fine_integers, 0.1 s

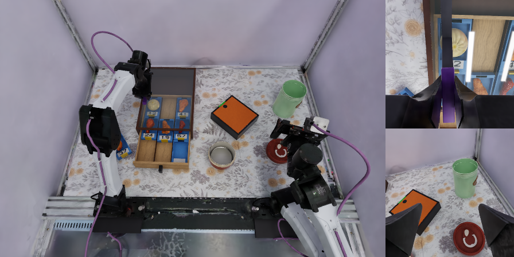R 226 -318 291, 98 -22 -3, -22 -97 -10, 87. L 455 231 141, 43 -1 -90, -1 -100 1, 16. Camera -174 -3 966, 49 3 -87, 1 -100 -2
22573,-31808,29141,21643,-3543,21327,8700,45493,23051,14093,30552,-46,6868,1589

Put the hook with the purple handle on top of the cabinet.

22572,-31798,29159,21641,-3540,21338,8700,48489,24175,14421,30449,-221,7845,0
